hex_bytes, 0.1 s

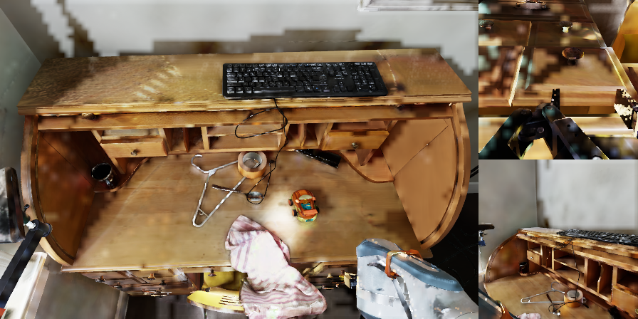R 391 917 170, -7 92 38, -100 -4 -8, 60. Camera 1082, 0 82 57, 100 0 0

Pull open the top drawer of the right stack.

83A7F685B8017F680E533
